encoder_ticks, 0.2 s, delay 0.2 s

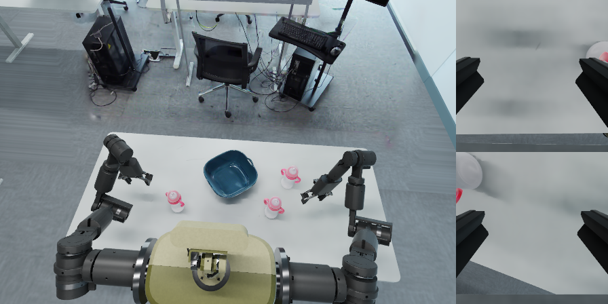R joints -55 59 91 -96 46 136 -6, 387 -411 157, -12 15 -98, 30 -94 -18, 78. L joints -126 -79 112 -111 -34 138 -38, 406 412 184, -3 -2 -100, -1 -100 2, 78. Camera -80 -42 1289, 53 3 -85, 7 -100 1
1422,2721,3079,959,2568,3590,1976,78,616,1148,3319,788,1656,3620,1614,78

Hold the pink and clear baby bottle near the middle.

1371,2730,3140,1061,2626,3556,1749,78,616,1148,3319,788,1656,3620,1614,78
